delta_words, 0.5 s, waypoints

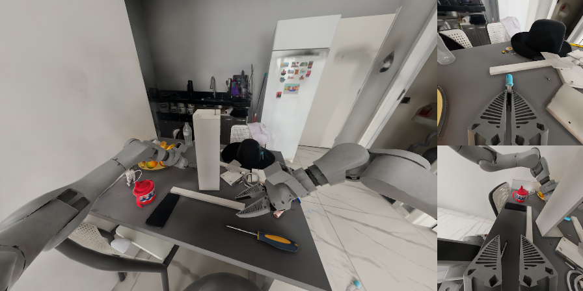R 80 398 299, -75 65 11, 5 -11 99, 51. L -153 501 678, 49 67 57, 76 0 -65, 10. Base. Camera 524, 0 46 89, 100 0 0

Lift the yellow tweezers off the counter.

R down 1 near 1 tipaway 0 open 1 L left 6 up 9 near 1 tipaway 0 open 37 B500500500
